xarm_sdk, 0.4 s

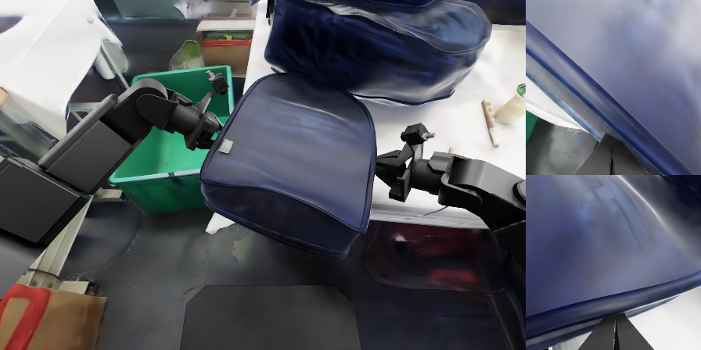R 486 -192 57, 53 71 -46, 80 -60 1, 0. L 526 95 73, -1 -71 -70, -86 -36 37, 0. Base. Camera 216 24 470, 51 0 -86, 0 -100 0
right.set_servo_cartesian([486.4, -191.9, 57.2, 179.0, -62.8, 54.2])
right.set_gripper_position(0)
left.set_servo_cartesian([526.0, 95.1, 73.2, 152.1, -37.5, -49.6])
left.set_gripper_position(0)
base.move(0.0, 0.0, 0.0)

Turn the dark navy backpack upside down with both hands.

right.set_servo_cartesian([463.5, -183.7, 56.7, 176.6, -62.4, 50.6])
left.set_servo_cartesian([549.6, 92.9, 75.4, 152.3, -38.0, -57.2])
